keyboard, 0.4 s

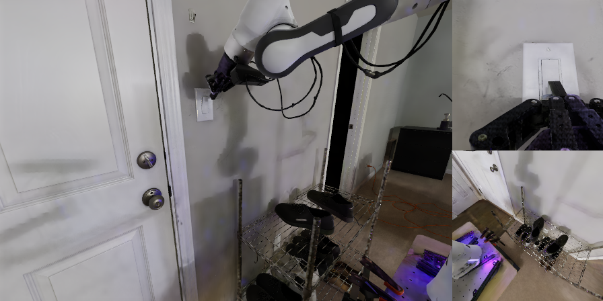R -47 -20 693, -49 65 59, -77 1 -64, 0. Camera 533, -1 27 96, 100 3 0

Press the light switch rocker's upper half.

> a10 f8 w8
